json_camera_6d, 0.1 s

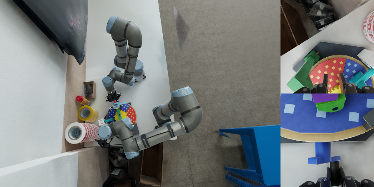R -236 62 1435, 8 52 85, -96 27 -8, 17. L -198 293 1119, 0 26 97, -90 -42 11, 23. Camera 1429, 0 -26 -96
{"right": {"position": [-0.236, 0.062, 1.435], "rotation": [0.272, 0.813, -0.516, -0.959, 0.272, -0.078], "gripper": 0.017}, "left": {"position": [-0.198, 0.293, 1.119], "rotation": [-0.436, 0.869, -0.235, -0.900, -0.422, 0.111], "gripper": 0.023}}

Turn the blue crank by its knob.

{"right": {"position": [-0.228, 0.061, 1.439], "rotation": [0.272, 0.813, -0.514, -0.959, 0.273, -0.076], "gripper": 0.000}, "left": {"position": [-0.197, 0.293, 1.119], "rotation": [-0.436, 0.868, -0.236, -0.900, -0.422, 0.111], "gripper": 0.023}}
